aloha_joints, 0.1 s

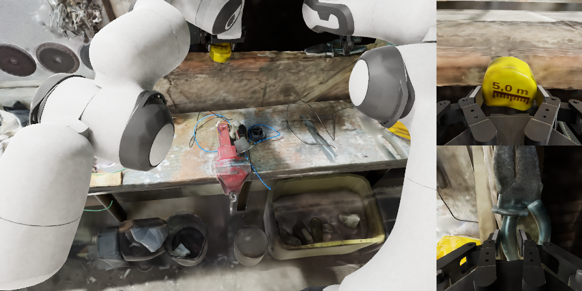R joints -2 44 -6 -70 -21 119 -128, 763 -462 195, 6 -38 -92, 99 -5 9, 26. L joints -28 54 2 -53 12 122 99, 772 -44 204, 32 6 -94, -7 100 4, 69. Camera -6 0 799, 54 -3 -84, -5 -100 0
[-0.496, 0.942, 0.041, -0.925, 0.201, 2.124, 1.734, 0.81, -0.043, 0.769, -0.096, -1.229, -0.361, 2.077, -2.235, 0.30]

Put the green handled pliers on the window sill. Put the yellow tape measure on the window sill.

[-0.470, 0.995, 0.016, -0.857, 0.166, 2.116, 1.757, 0.34, -0.060, 0.805, -0.080, -1.192, -0.332, 2.095, -2.245, 0.00]
